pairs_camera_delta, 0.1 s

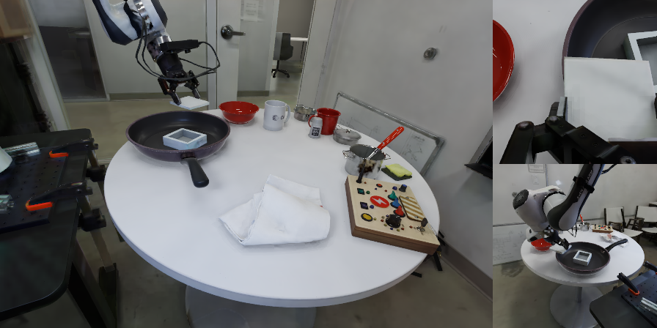R -198 -218 845, 45 88 12, -58 40 -71, 84. Camera 368, 6 -85 -52

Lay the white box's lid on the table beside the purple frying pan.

position x=+1 y=-26 z=+82 rotation rx=-1.2 ry=+4.3 rz=+3.2 grip=-14
